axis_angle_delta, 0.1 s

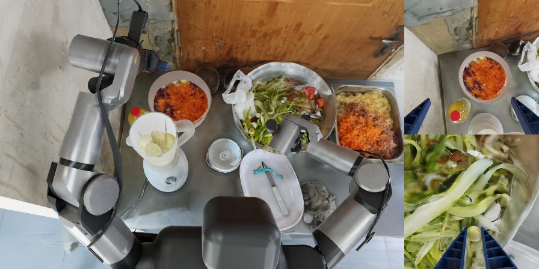R 438 -281 122, 24 -26 -93, -69 -73 3, 17. L 535 220 517, 57 -7 -82, -15 -99 -2, 101. Camera 47 52 1261, 34 0 -94, 3 -100 1

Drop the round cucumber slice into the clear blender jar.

right position: -0.7 2.4 4.7; rotation: 0.35 -0.23 0.91 4.6; gripper: 1.2
